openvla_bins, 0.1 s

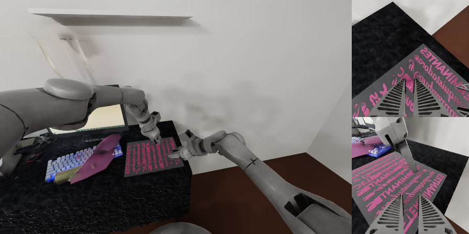R -21 208 812, -61 32 72, 60 -41 69, 39. L -114 163 886, 17 64 75, 88 24 -40, 19. Base. Camera 608, 0 -86 -51

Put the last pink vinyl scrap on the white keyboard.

128 128 128 128 128 128 84 129 128 125 126 128 128 36 128 128 128
